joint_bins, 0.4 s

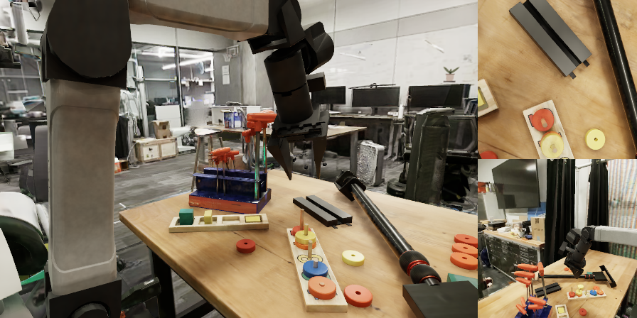R joints -2 98 97 -64 -4 -29, 372 -19 146, 43 6 -90, 45 -88 15, 47. Camera -9 -309 277, 62 76 -22, 77 -64 -3

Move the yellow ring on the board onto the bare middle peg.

130 148 138 116 134 105 162
